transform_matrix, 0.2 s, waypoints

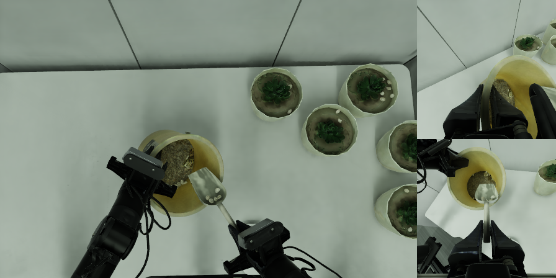R 274 -87 277, 55 46 -70, 38 -88 -28, 11. L 442 74 274, 71 -27 -65, -48 -86 -17, 11. Camera 327 -33 1146, 16 -1 -99, -8 -100 0
right matrix: 0.744 0.383 0.548 0.274 0.114 -0.880 0.461 -0.087 0.659 -0.281 -0.698 0.277; gripper: 0.011
left matrix: 0.512 -0.484 0.710 0.442 -0.433 -0.859 -0.274 0.074 0.742 -0.167 -0.649 0.274; gripper: 0.011

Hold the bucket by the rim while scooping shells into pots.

right matrix: 0.702 0.414 0.580 0.262 0.129 -0.874 0.468 -0.103 0.701 -0.253 -0.667 0.293; gripper: 0.000
left matrix: 0.594 -0.485 0.642 0.450 -0.303 -0.874 -0.380 0.064 0.746 0.032 -0.666 0.243; gripper: 0.000
